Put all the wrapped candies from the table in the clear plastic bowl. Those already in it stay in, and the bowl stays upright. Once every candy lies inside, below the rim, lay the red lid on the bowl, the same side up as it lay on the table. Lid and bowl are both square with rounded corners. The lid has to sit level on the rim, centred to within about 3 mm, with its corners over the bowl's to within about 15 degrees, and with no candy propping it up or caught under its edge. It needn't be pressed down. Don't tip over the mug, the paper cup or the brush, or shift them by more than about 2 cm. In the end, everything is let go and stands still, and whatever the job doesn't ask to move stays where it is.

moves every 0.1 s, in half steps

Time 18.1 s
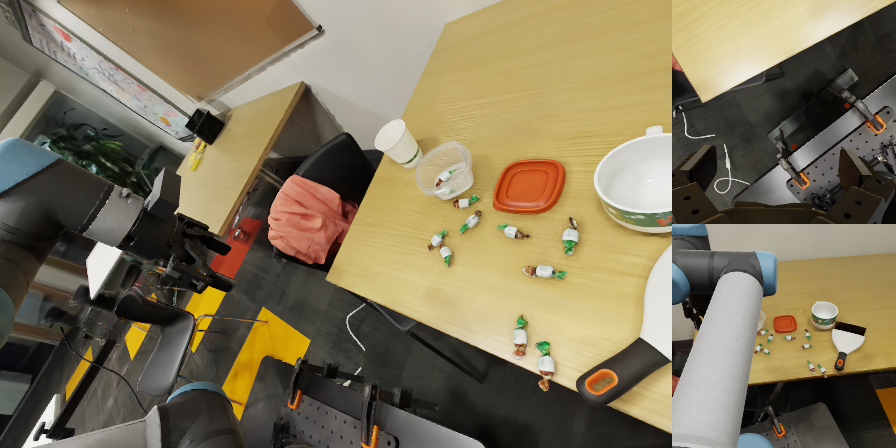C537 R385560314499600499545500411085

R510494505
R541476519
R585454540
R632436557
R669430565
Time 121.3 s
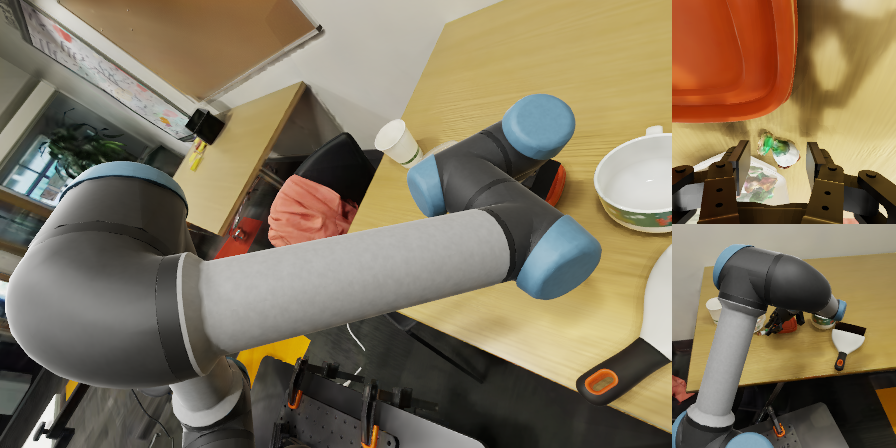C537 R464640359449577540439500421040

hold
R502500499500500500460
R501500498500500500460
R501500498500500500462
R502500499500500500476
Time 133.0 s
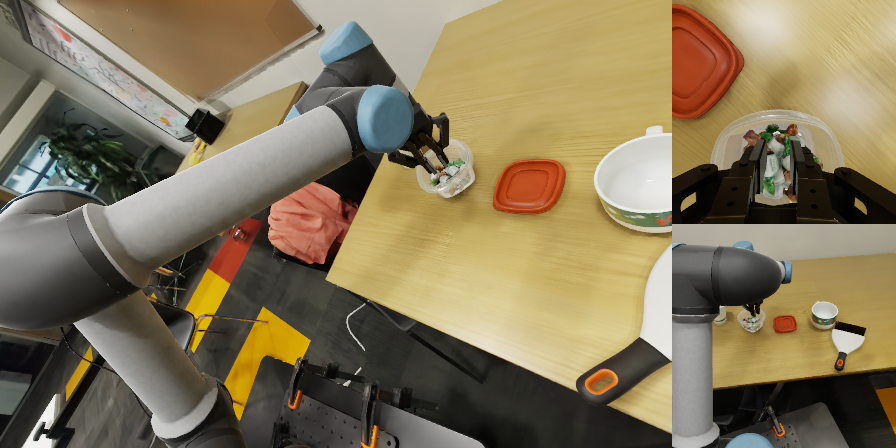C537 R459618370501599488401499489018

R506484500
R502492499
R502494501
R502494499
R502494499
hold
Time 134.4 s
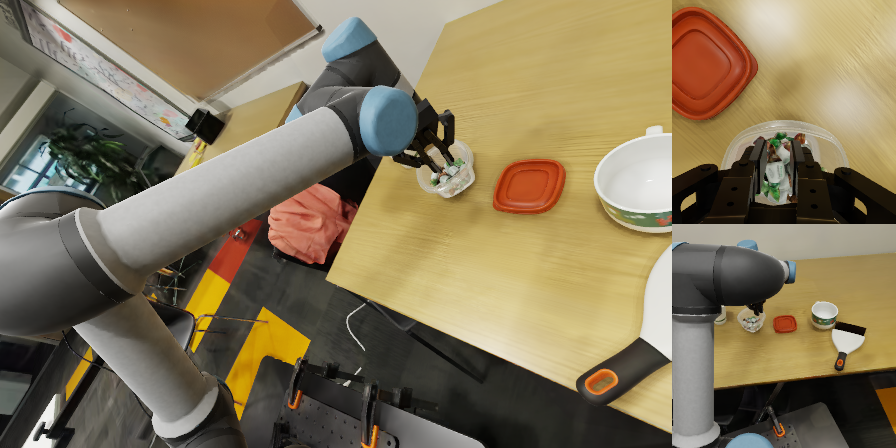C537 R463618367501599489402499479018

R534514467504464505500
R539516461506462505500
R539516457507458504500
R541516455507456504500
R540516453507454504500
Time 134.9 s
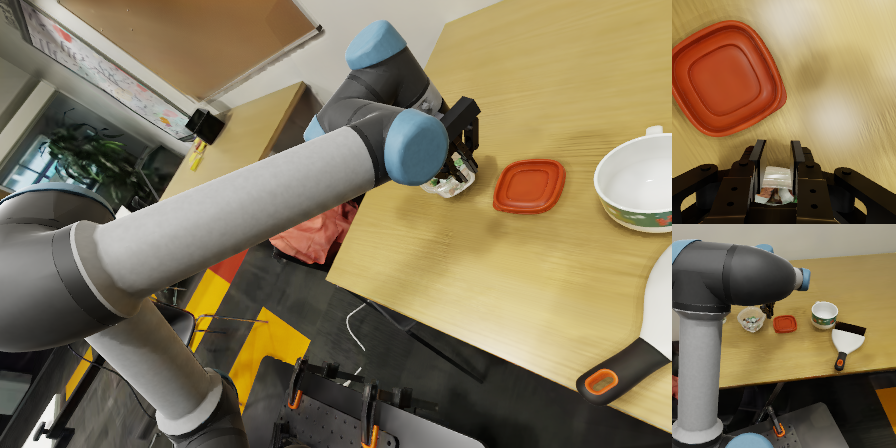C537 R471621358500600494414497449018

R540516453507454504500
R536516454507454502500
R533514457506458500500
R530512460504462501500
R527510463504466501500
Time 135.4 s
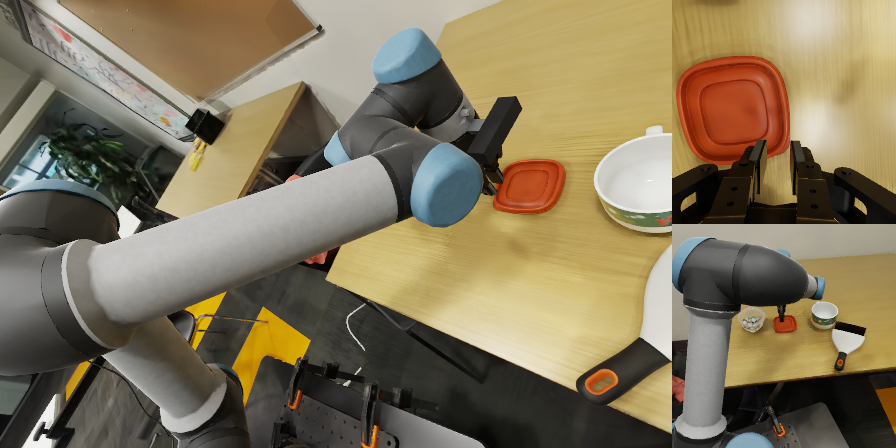C537 R478624349500600498433498426018

R522510468504470501500
R514508477504478501500
R509506487502488499500
R503502497
hold
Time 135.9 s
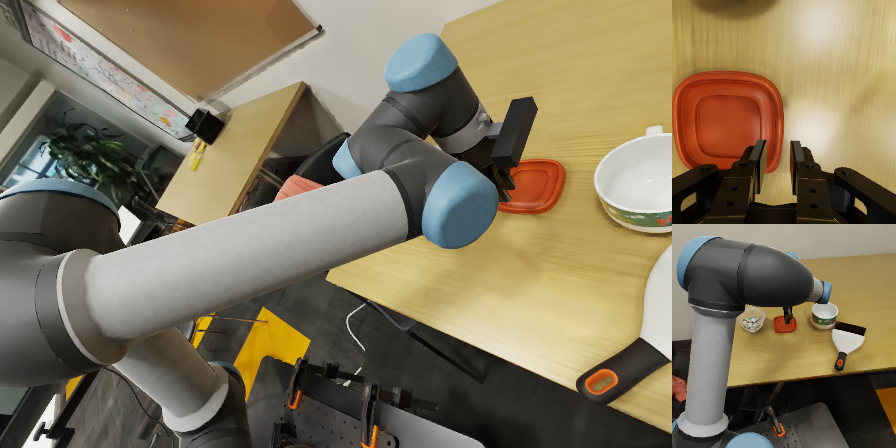C537 R482626344500600500445500416018

hold
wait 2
R498512501
R498524501
R498534501
R497538503
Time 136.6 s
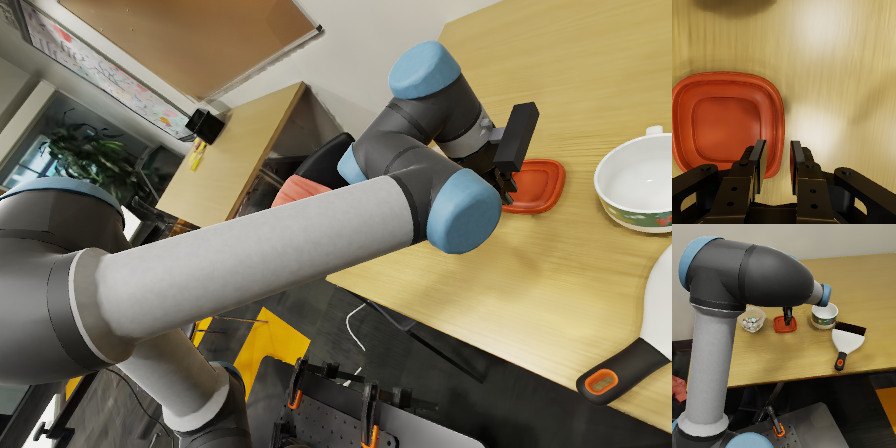C537 R482629344501600500445500416018

R497540503
R494542502
R496534501
R496534499
R496536501
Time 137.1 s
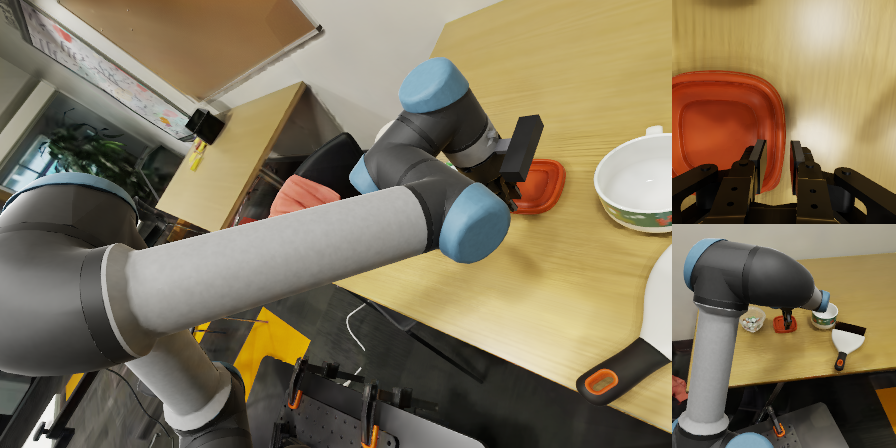C537 R481635344501600500446500416018

R496542501
R498530501
R498518499
R498508499
R499508498
R499506498
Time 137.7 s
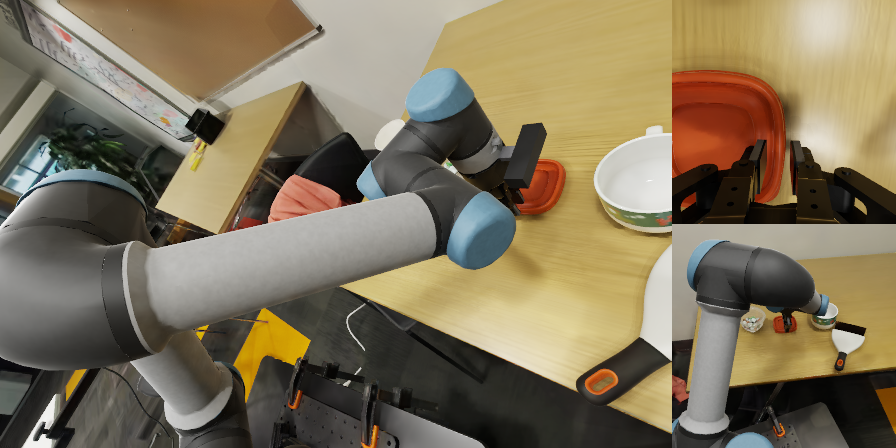C537 R481639344501600500446500416018

R499506498
R499504498
R501504498
R502502499501500502482
R502502499501500502482
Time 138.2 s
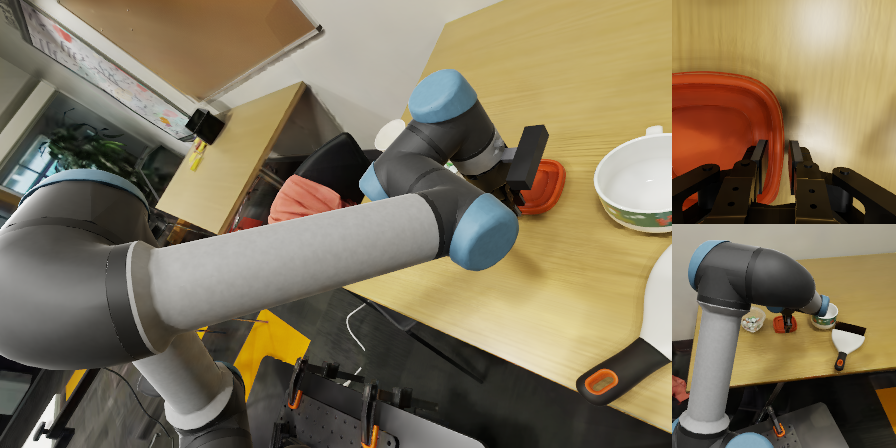C537 R481640344500600500445500416012

R502500499500500500484
R499500498500500500493
R500488500500500500493
R500476500500500500493
R500466500
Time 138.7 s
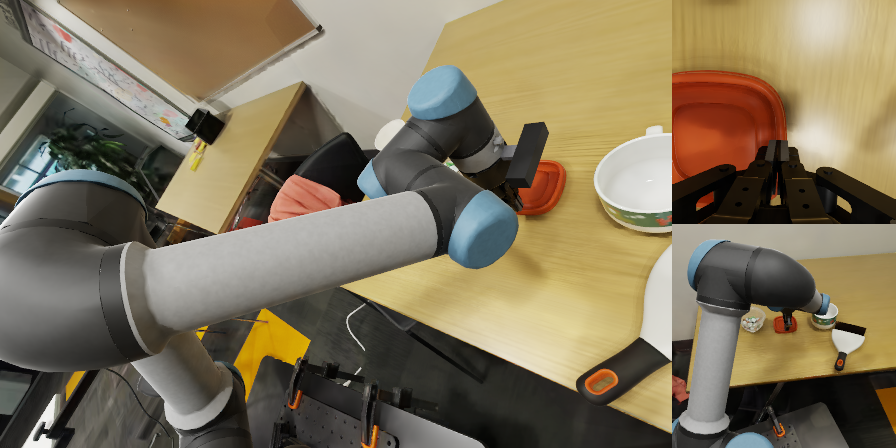C537 R482638344500600500445500416001

R500462500
R500460500
R502458501
R500500500
R500500500
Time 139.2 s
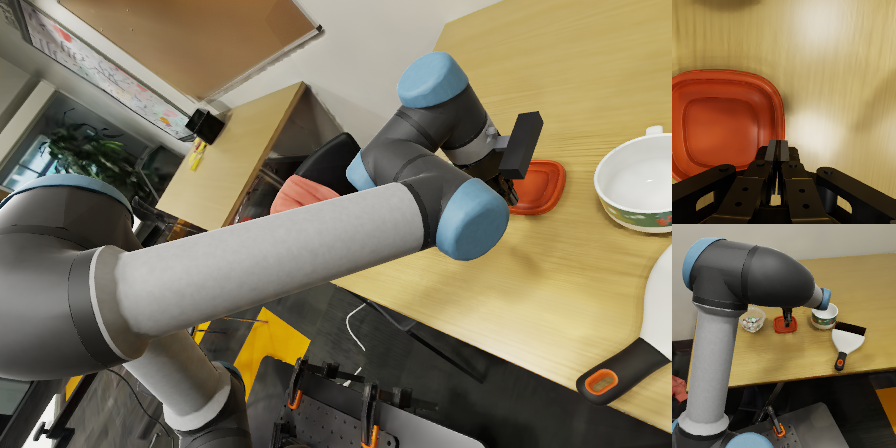C537 R481634344500600500445500416001

hold
R500486500
R502494501
R502494501
R503498503500502500514
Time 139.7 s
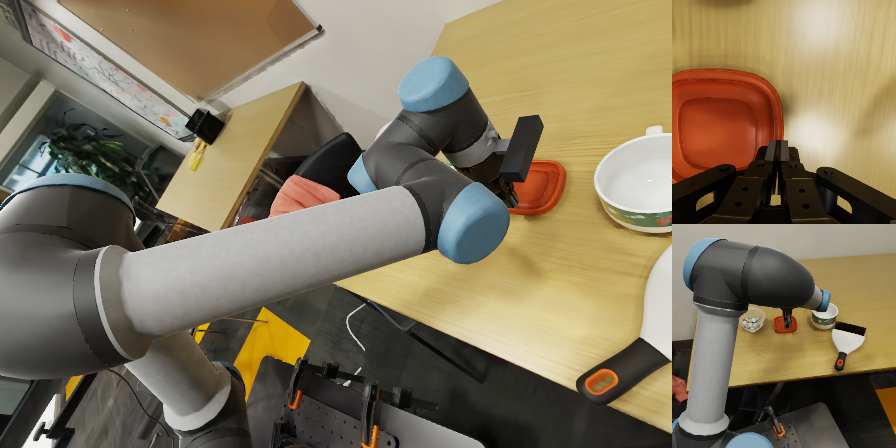C537 R481634344500600500445500416002

R501504504500502500513
R501508504500502500512
R501510502
R499510502
R499512502
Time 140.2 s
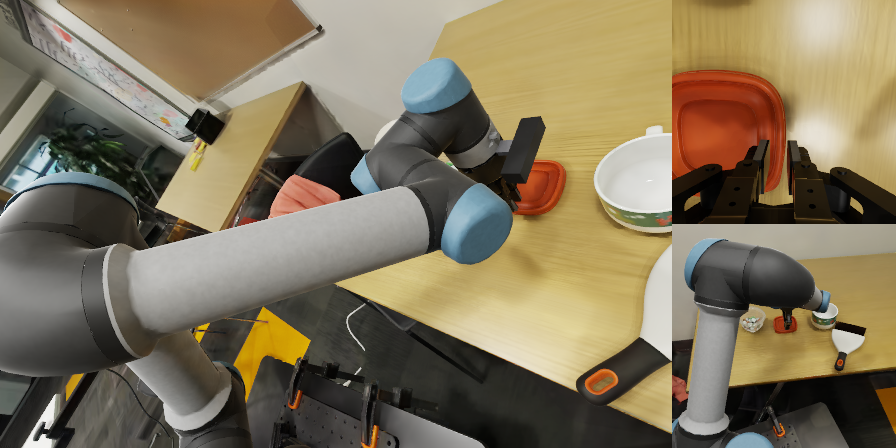C537 R481635344500600500445500417014

R498512501
R498512501
R498510501
R498510501
R498508501
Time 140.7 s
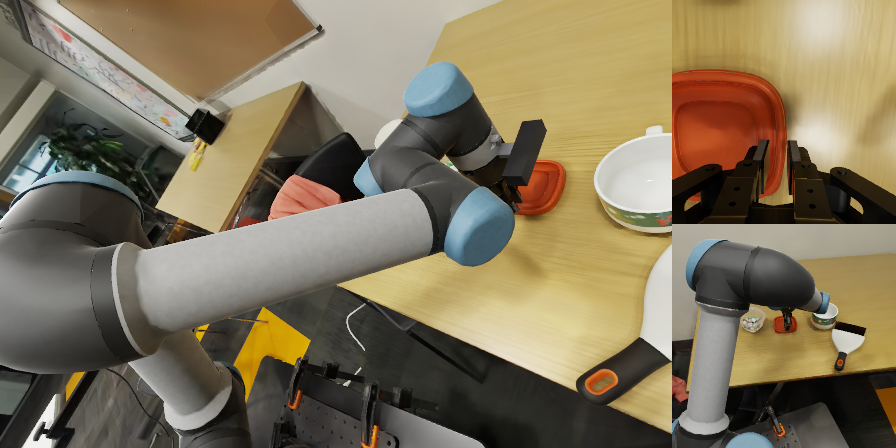C537 R481637344500600500445500417014

R498508501
R498508501
R498510501
R498510501
R498510501
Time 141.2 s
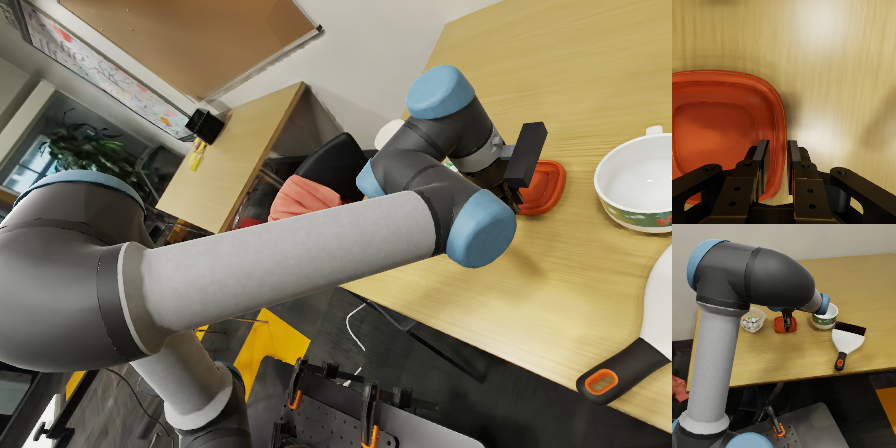C537 R481638344500600500445500417014

R498510501
R498508501
R498506499
R499504498
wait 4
R502500499
hold
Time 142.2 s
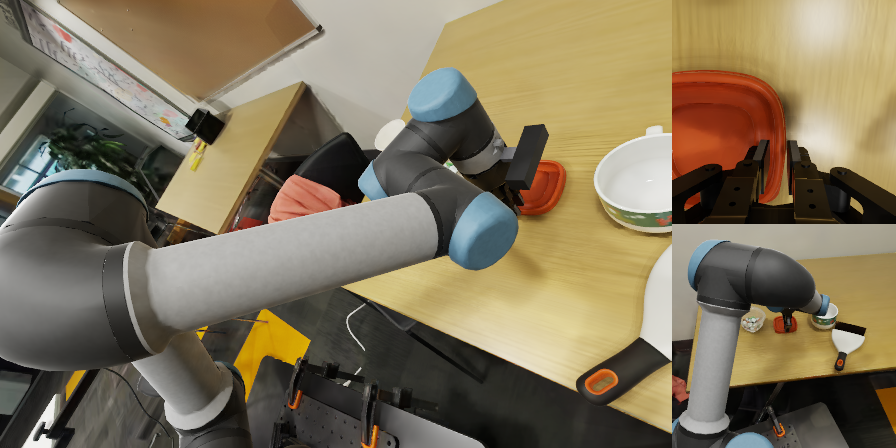C537 R481639344500600500445500417014

R502500499500502500486
R502500499500502500486
R502500499500502500488
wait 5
R500494500
R500486500
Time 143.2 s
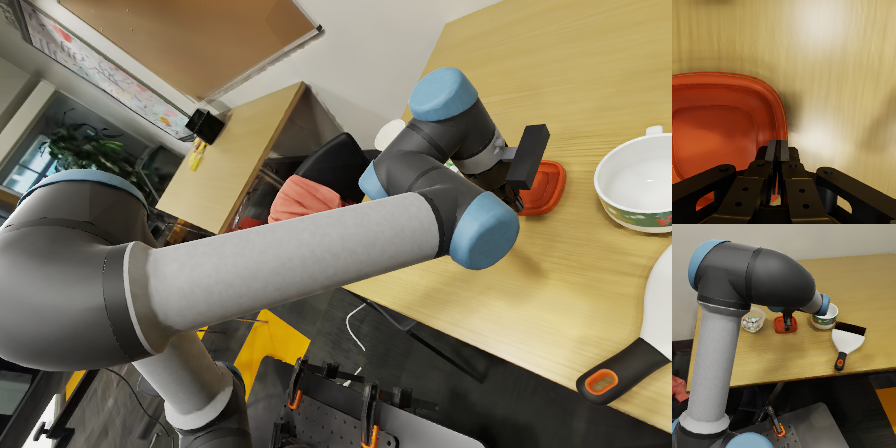C537 R482639344500600500444500417001

R500484500500500500515
R502484499500500500515
R502488499502500499514
R502488501
R502490501
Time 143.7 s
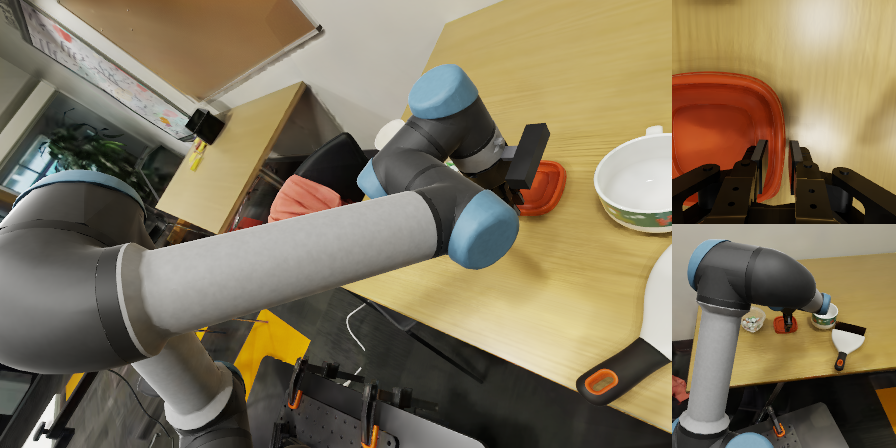C537 R481638343499600500444499417016

R502490501
R501492502
R501492502
R501494502
R501496502
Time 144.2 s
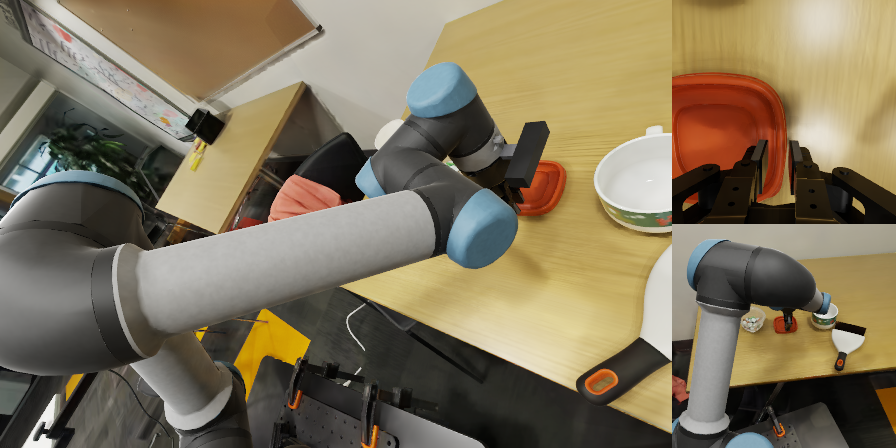C537 R482637344499600500444500417016

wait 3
R498502501
R498504501
R496506499500498500500
R496506499
R496508499
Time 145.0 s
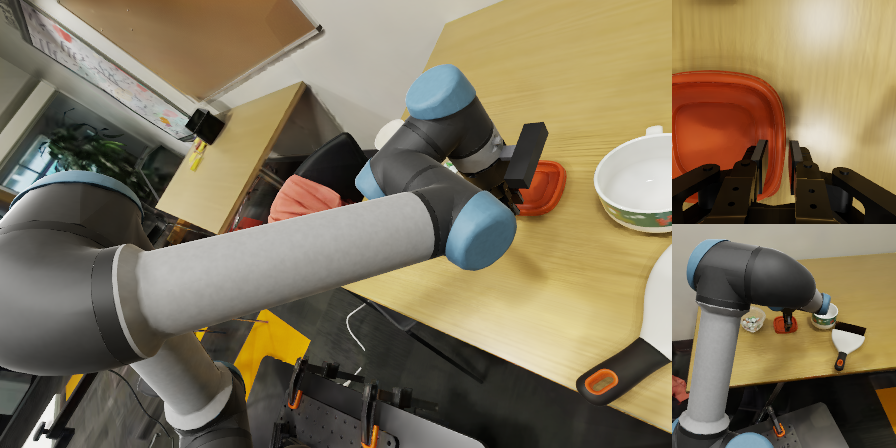C537 R481637344500600501444500417016

R498506501
R498508501
R498510499
R498512499
R498514499
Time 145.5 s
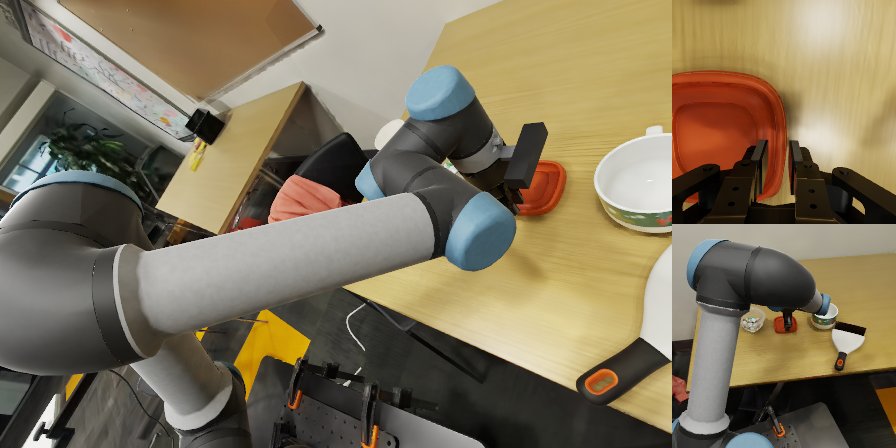C537 R481638344500600501444501417016

R498514499
R498514499
R498516499
R496514499
R498512499
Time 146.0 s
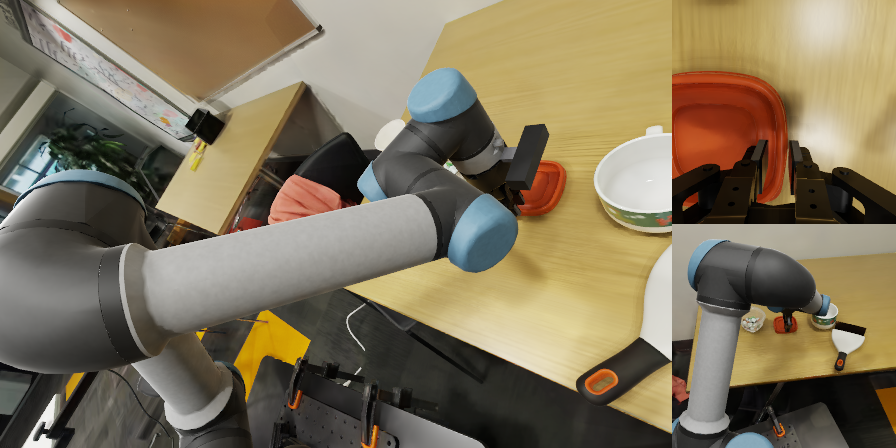C537 R482639344500600501444501417016

R497510497
R499510496
R499508498
R499506498
hold
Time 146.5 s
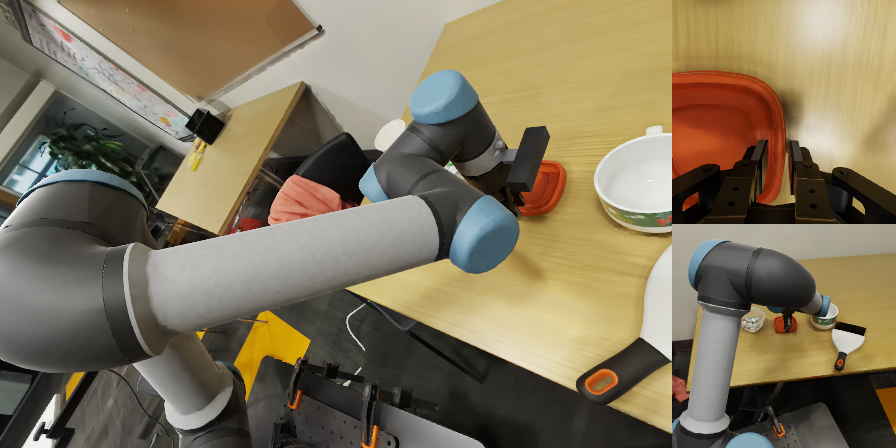C537 R481640343500600500444500417016

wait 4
R500502500
hold
hold
R500500500499500498484
R500500500500500500484
R500500500500500500485
R498500501500500500491
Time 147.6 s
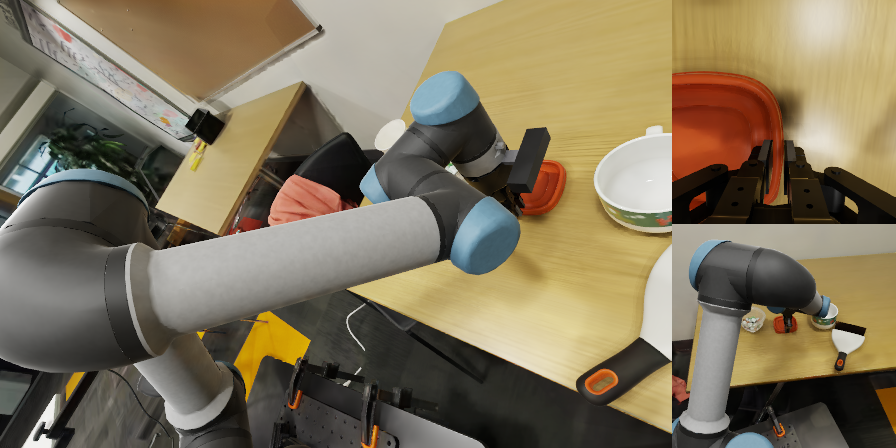C537 R481640343500600500444500417009

R498500501500500500491
R498500501500500500491
hold
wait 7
R500496500
R500492500
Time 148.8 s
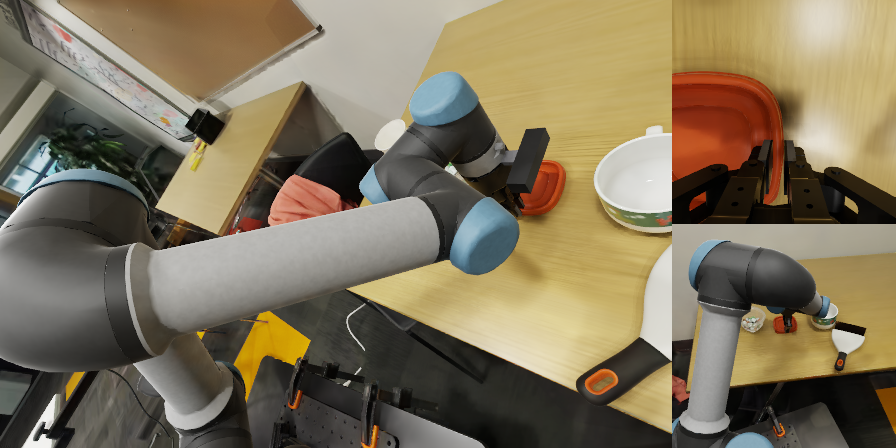C537 R481640343500600500444500417009

R500480500
R502470501
R502462501
R505460503
R504460501
